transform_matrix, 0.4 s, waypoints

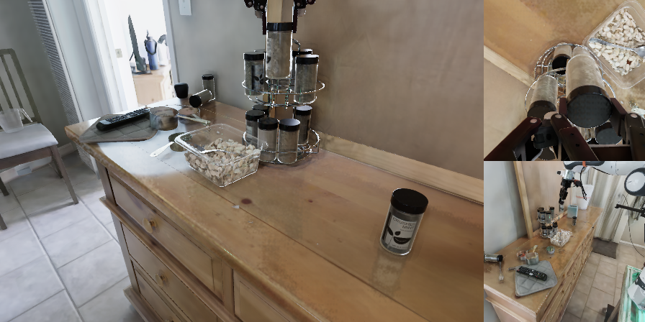R 692 -221 294, 19 13 -97, -67 74 -3, 45. Camera 283 -586 332, 58 66 -48, 75 -66 -2
matrix: -0.718 -0.670 0.187 0.692 -0.659 0.741 0.126 -0.221 -0.224 -0.033 -0.974 0.294; gripper: 0.045

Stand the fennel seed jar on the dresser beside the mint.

matrix: -0.894 -0.384 0.232 0.676 -0.380 0.923 0.062 -0.358 -0.238 -0.033 -0.971 0.178; gripper: 0.004
